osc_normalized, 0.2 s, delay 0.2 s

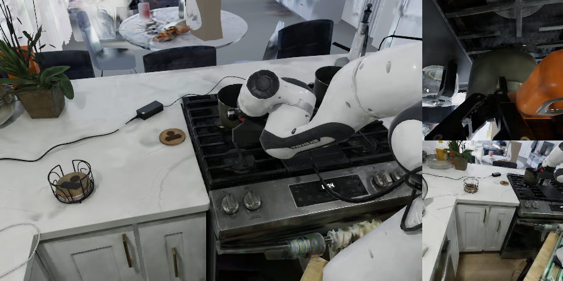R 479 -307 170, 39 -56 -73, 80 60 -3, 27. Camera 75 481 767, 44 -65 -62, -82 -57 1

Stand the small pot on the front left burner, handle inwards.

[-0.103, -0.040, 0.002, -0.003, 0.001, 0.231, 0.99]
